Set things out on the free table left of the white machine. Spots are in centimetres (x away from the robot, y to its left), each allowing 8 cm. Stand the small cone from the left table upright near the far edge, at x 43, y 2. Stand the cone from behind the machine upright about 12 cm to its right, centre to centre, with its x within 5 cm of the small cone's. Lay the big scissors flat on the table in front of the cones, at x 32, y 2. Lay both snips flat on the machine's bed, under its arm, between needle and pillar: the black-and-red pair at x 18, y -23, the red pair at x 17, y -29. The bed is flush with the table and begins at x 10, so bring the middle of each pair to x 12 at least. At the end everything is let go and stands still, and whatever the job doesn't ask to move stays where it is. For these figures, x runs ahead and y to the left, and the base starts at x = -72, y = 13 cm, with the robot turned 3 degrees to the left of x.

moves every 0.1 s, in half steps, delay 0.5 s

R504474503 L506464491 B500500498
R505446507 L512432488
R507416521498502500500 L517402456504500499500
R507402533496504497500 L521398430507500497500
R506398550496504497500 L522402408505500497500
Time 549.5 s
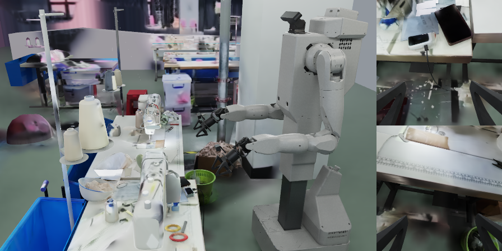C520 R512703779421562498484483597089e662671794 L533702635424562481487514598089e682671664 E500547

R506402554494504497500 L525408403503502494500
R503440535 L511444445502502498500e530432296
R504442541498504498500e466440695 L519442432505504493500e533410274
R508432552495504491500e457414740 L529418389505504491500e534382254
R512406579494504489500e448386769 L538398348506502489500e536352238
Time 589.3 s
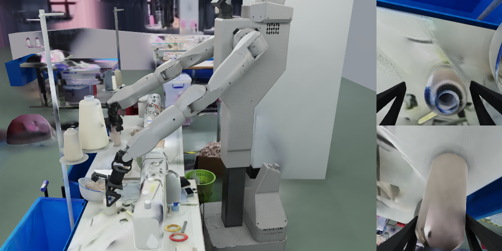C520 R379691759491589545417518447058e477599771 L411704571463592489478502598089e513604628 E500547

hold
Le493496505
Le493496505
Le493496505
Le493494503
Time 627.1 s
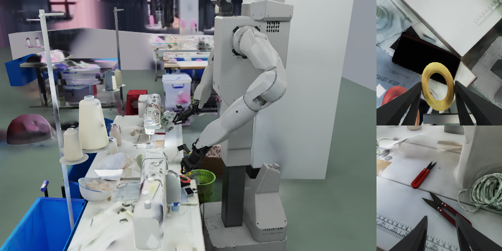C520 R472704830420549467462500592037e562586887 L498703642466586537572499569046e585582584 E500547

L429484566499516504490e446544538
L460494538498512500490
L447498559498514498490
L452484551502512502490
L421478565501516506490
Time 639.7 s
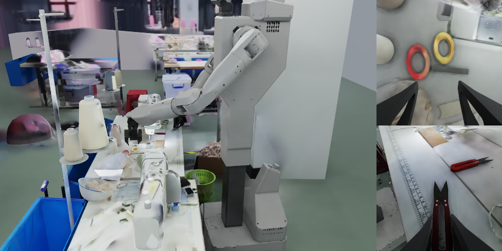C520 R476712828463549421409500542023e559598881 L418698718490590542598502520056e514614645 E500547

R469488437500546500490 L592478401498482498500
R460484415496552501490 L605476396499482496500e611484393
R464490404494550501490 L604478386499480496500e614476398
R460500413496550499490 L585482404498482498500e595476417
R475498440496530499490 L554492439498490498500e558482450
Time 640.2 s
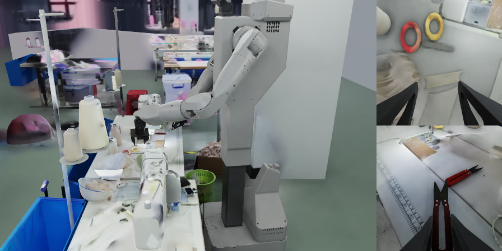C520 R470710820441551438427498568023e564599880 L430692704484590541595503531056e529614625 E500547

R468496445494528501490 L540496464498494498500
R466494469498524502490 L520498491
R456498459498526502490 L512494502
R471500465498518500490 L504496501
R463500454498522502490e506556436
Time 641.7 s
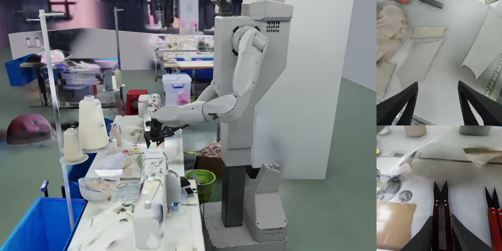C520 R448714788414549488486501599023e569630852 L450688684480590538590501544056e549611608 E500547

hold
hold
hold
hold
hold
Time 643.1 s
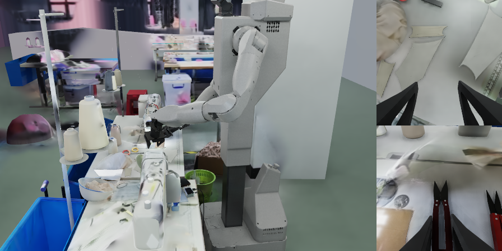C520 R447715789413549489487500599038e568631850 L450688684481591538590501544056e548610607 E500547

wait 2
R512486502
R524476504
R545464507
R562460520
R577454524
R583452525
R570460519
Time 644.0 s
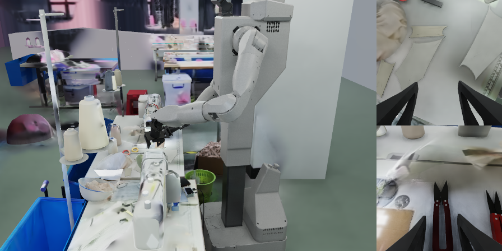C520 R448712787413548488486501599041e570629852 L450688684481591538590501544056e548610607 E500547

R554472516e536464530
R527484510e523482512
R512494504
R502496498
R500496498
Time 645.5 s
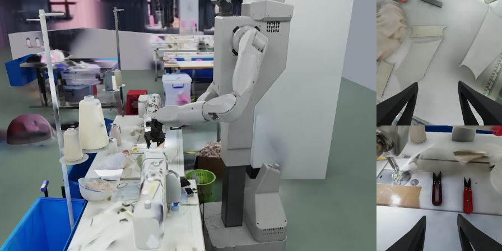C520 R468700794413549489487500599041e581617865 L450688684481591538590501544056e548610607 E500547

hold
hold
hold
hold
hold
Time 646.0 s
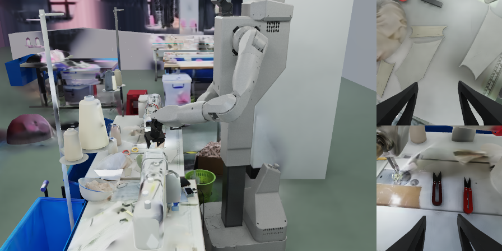C520 R468700793413549489487500599041e581617865 L450688684481591538590501544056e548610607 E500547

done
